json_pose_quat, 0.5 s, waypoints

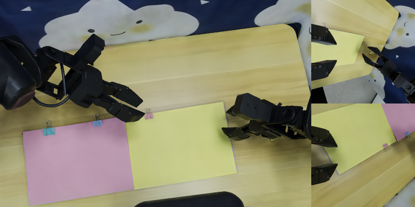R 289 -198 77, 17 39 -91, 90 -43 -2, 43. L 336 46 181, -33 -72 -61, -86 -3 50, 39. Camera 156 25 1018, 22 -3 -98, -13 -99 0
{"right": {"position": [0.289, -0.198, 0.077], "rotation": [0.122, -0.826, -0.519, -0.180], "gripper": 0.043}, "left": {"position": [0.336, 0.046, 0.181], "rotation": [0.430, 0.711, -0.548, 0.099], "gripper": 0.039}}

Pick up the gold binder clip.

{"right": {"position": [0.235, -0.321, 0.068], "rotation": [0.014, -0.949, -0.312, -0.030]}, "left": {"gripper": 0.040}}
